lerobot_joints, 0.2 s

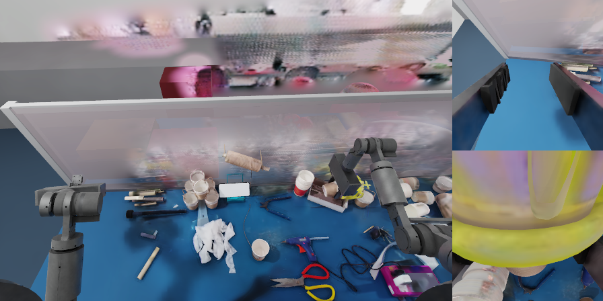R joints 131 -64 -84 -58 7 101 84, 638 -494 118, 5 -4 -100, -100 -4 -5, 66. L joints 76 103 -89 -118 48 90 -6, 521 527 301, 64 34 -69, 27 -94 -21, 44. Torso joints 194. Base. Camera 59 0 960, 71 1 -71, 0 -100 -1
{"right_j1.pos": 131.4, "right_j2.pos": -63.5, "right_j3.pos": -84.4, "right_j4.pos": -58.5, "right_j5.pos": 6.5, "right_j6.pos": 100.6, "right_j7.pos": 84.2, "right_grip.pos": 69, "left_j1.pos": 76.0, "left_j2.pos": 103.0, "left_j3.pos": -89.2, "left_j4.pos": -117.8, "left_j5.pos": 48.5, "left_j6.pos": 90.0, "left_j7.pos": -5.8, "left_grip.pos": 45, "t1.pos": 193.5, "forward.pos": 0.0, "left.pos": 0.0, "turn_left.pos": 0.0}

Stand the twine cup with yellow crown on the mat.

{"right_j1.pos": 129.2, "right_j2.pos": -64.5, "right_j3.pos": -88.7, "right_j4.pos": -65.0, "right_j5.pos": 3.4, "right_j6.pos": 100.9, "right_j7.pos": 84.5, "right_grip.pos": 66, "left_j1.pos": 76.0, "left_j2.pos": 103.0, "left_j3.pos": -89.2, "left_j4.pos": -117.8, "left_j5.pos": 48.5, "left_j6.pos": 90.0, "left_j7.pos": -5.8, "left_grip.pos": 44, "t1.pos": 193.5, "forward.pos": 0.0, "left.pos": 0.0, "turn_left.pos": 0.0}
